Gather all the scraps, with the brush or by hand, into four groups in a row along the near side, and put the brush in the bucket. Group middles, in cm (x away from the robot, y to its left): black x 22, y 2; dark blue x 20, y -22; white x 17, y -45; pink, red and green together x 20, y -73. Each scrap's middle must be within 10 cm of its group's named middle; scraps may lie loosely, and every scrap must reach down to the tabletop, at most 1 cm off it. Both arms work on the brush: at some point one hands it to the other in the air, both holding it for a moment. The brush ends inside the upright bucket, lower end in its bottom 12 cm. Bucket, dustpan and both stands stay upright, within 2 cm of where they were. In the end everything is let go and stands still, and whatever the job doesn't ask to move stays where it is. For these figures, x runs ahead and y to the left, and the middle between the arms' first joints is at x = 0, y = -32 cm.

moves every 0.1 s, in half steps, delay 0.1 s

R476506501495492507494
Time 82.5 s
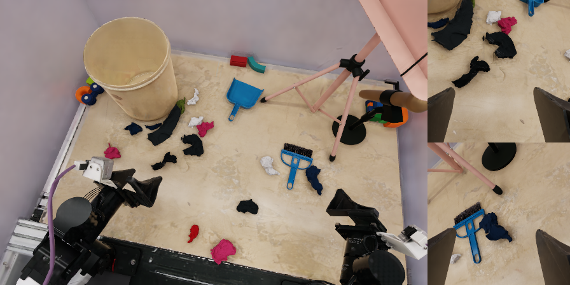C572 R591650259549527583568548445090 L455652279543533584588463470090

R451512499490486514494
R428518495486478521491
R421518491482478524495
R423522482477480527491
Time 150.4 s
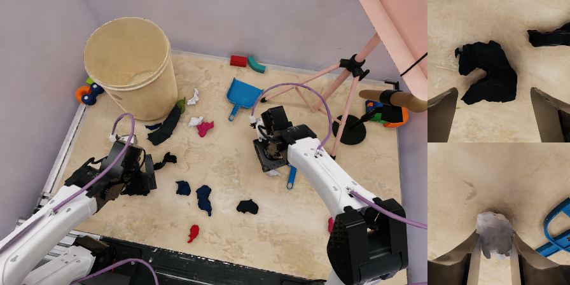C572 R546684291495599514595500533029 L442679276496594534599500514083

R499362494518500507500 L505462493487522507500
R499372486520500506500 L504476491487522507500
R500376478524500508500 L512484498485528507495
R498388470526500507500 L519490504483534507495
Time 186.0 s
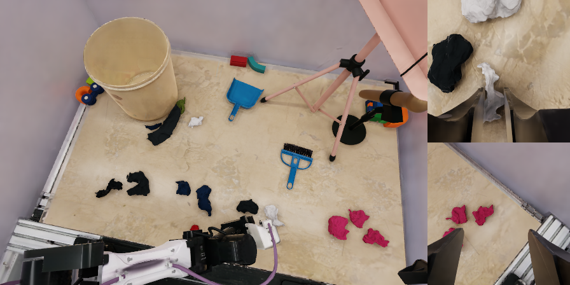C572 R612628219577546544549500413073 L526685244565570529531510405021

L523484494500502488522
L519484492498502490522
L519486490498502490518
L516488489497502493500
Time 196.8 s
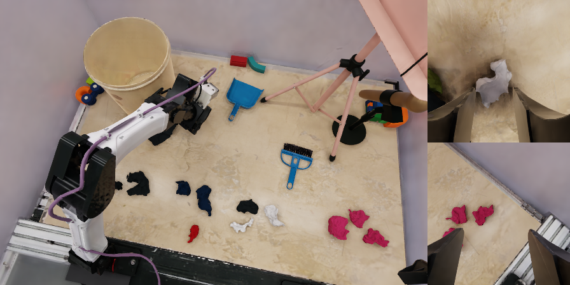C572 R612628219577545544549500413073 L484686330533587536575500434041

L495518495496500503492
L495518495496500503492
L493518493496500503492
L491518494497500505492
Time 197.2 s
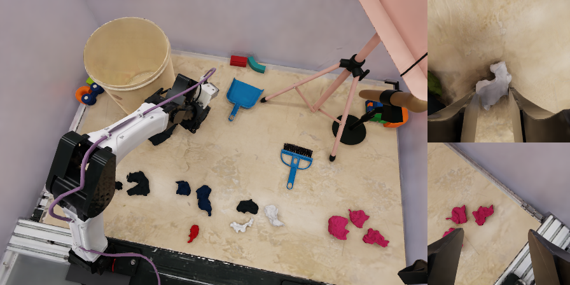C572 R612628219577545544549500413073 L485686331534587537575499433033

L490518492495498505492
L490518490495498505492
L490518490495498505495
L490518490495498505495
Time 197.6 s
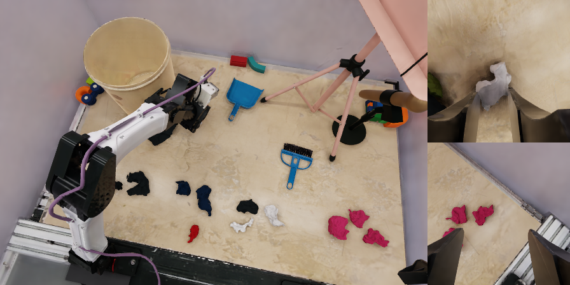C572 R612628219577545544549500413073 L485686331534586537574499433030

L497490484495498505506
L504464479495498505500
L511432473495500505500
L513398471495498505500
L527368462496504503500
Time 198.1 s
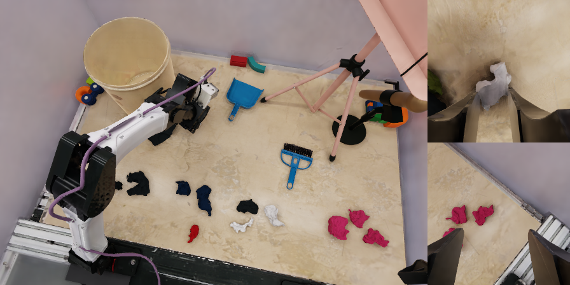C572 R612628219577545544549500413073 L484686330532588535574499433030

L542340462504508499500
L535356471507506497500
L538366456507508495500
L540380443507510495500
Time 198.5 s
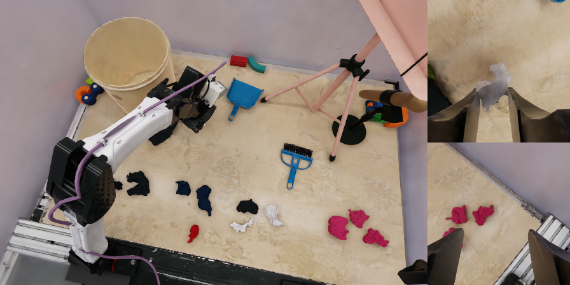C572 R612628219577545544549500413073 L489675325532590531571499430030

L545388428505514495500
L542394443509512494500
L545402438511512492500
L544414434511512492500
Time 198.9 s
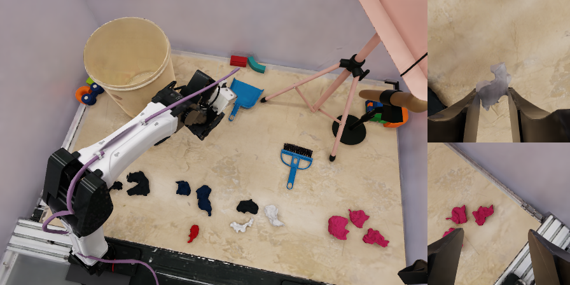C572 R612628219577545544549500413073 L494670317533591527565499424030

L548426422509516492500
L539436429507512493500
L539446427507512493500
L539450429507512493500
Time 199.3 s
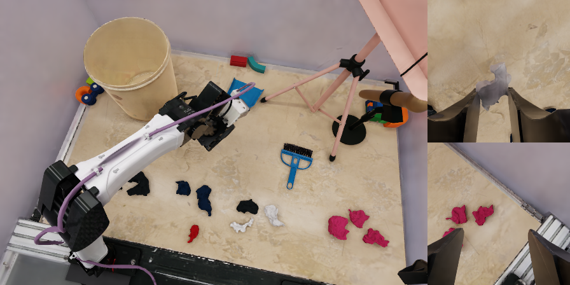C572 R612628219577545544549500413073 L501667307536590524558499418030

L546452420506516491500
L545446436508512488500
L547446438510512486500
L549446438510512486500
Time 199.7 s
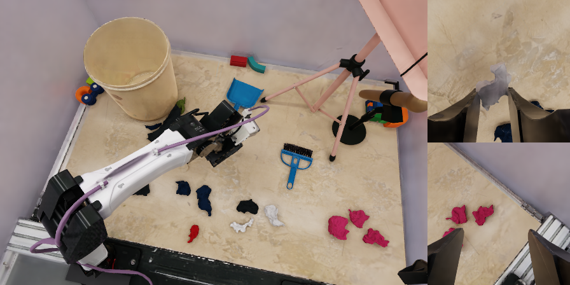C572 R612628219577545544549500413073 L505669296536591519549499413030

L555450426510516486500
L550448440510512486500
L549448438510512486500
L548446440509512484500
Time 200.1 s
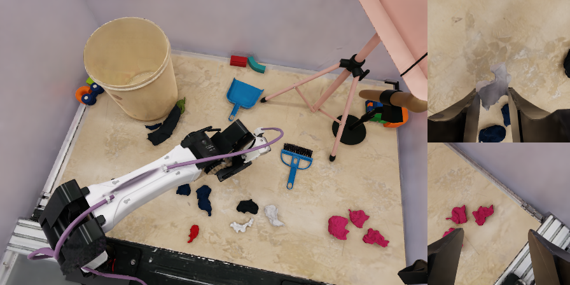C572 R612628219577545544549500413073 L511670286537592515540499408030

L554448429509514484500
L549446438509512484500
L551444437507512484500
L549444438507512484500
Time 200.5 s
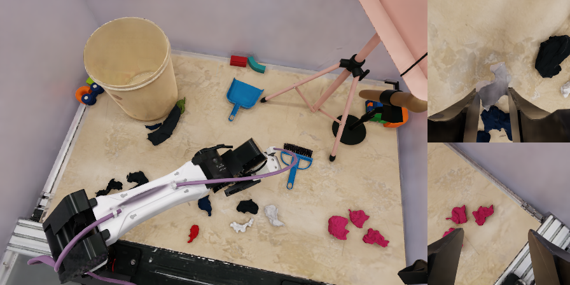C572 R612628219577545544549500413073 L517672276539591511531499405030

L556446428507514484500
L549446438505510485500
L551446435505510485500
L551448437504510487500
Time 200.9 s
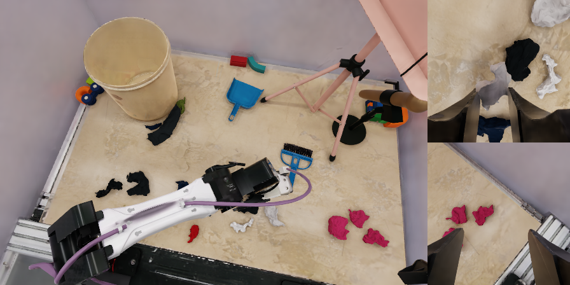C572 R612628219577545544549500413073 L523671266541591508521499402030

L559448428504512487500
L555448439504510487500
L557458438504510487500
L553470439502510489500
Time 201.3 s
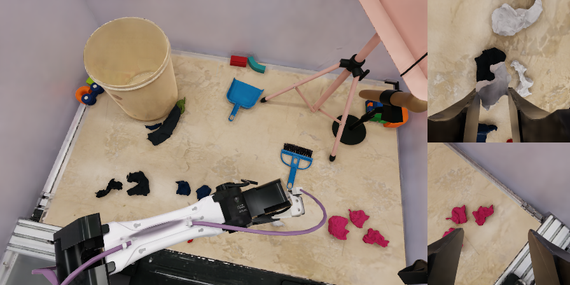C572 R612628219577545544549500413073 L529670255543590505512499401030

L560478430502512489500
L558472440502508489500
L553486449502508487500
L548496464501504485500
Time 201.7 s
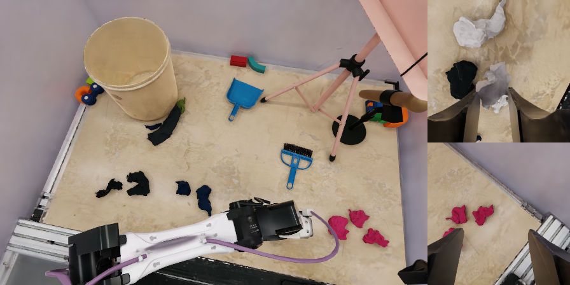C572 R612628219577545544549500413073 L533674246541591501504499400030

L545504469501504485500
L539502472501504485500
L528506476502502489500
L519506484500500490500
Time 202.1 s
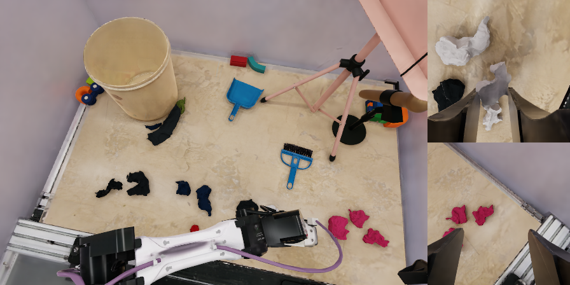C572 R612628219577545544549500413073 L537678242544590500501499400030

L519504490500498490500
L517502491500498490500
L519494492500498490500
L519490492500498490500
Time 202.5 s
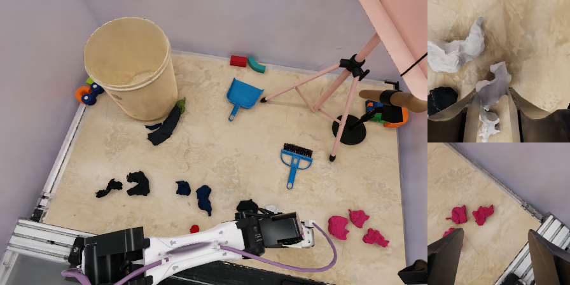C572 R612628219577545544549500413073 L537683242544590500500499400030

L519488492500498492500
L517492493500498492500
L515494491500498492500
L513490491500498492500
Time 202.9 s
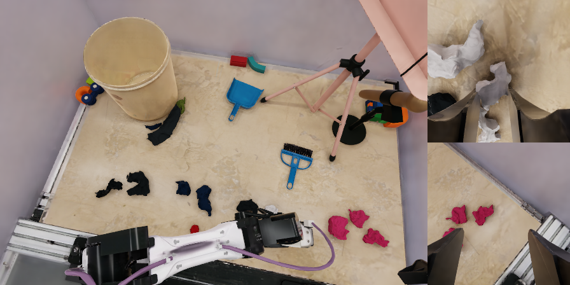C572 R612628219577545544549500413073 L538685242545589500500500400030

L513486491501498494532
L508484490501498496532
L506484491499498496525
L506484489
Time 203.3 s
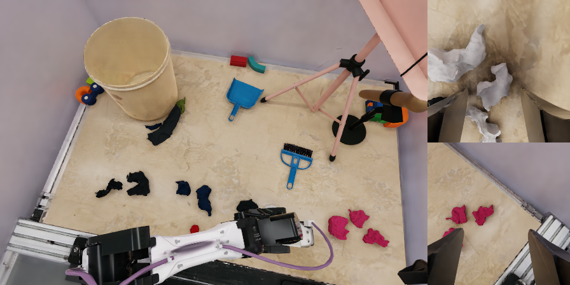C572 R612628219577545544549500413073 L539686242546589500500500400061

L506484489
L504486489
L504486491
L505486495
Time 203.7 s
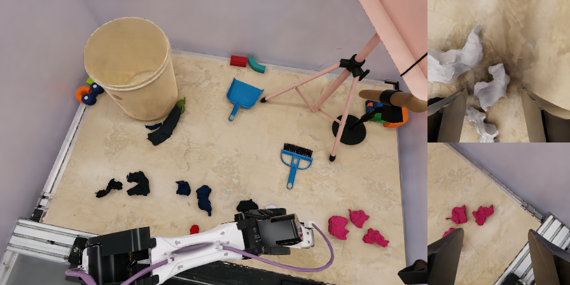C572 R612628219577545544549500413073 L539686241546589500500500400061

L504486499
L502486502
L502486502
L502486502
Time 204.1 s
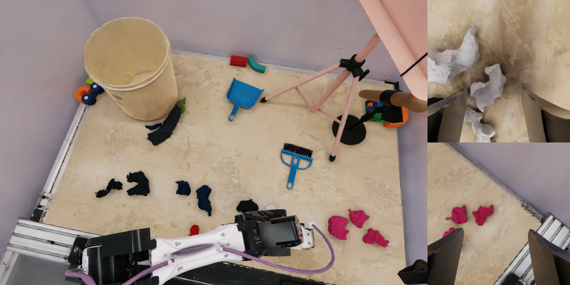C572 R612628219577545544549500413073 L539686240546589500501499400061

L502486502
L502486502
L502488502
L502488502
L502490502
L500494502
